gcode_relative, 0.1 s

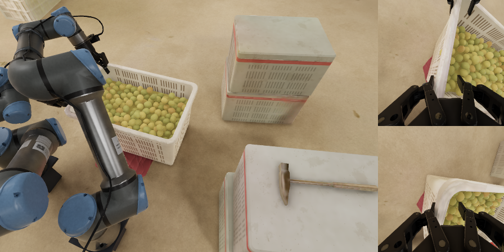R 528 274 278, 3 -44 -90, 46 -79 40, 56. L 311 217 282, 51 -13 -85, 47 -78 40, 56. Camera 42 -585 1073, 48 32 -82, 56 -83 0

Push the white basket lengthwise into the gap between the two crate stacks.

T1 G91 G1 X0.4 Y0.1 Z0.8 A0.0 B0.0 C0.0 S56.4
T2 G91 G1 X0.7 Y-1.5 Z0.8
